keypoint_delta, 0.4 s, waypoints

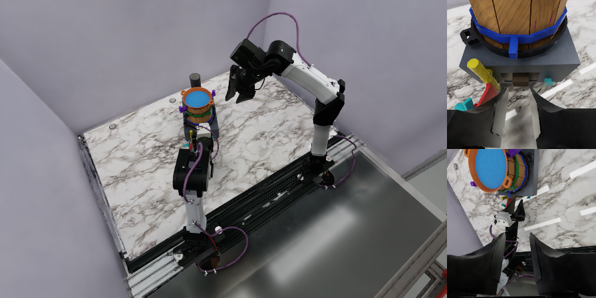R 38 618 625, -43 80 41, 90 41 16, 42. L -100 892 614, -14 26 96, 99 1 15, 35. Camera 940, 0 85 53, 100 0 0

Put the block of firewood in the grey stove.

R500500500496498500505502501 L500506498472494497532495507
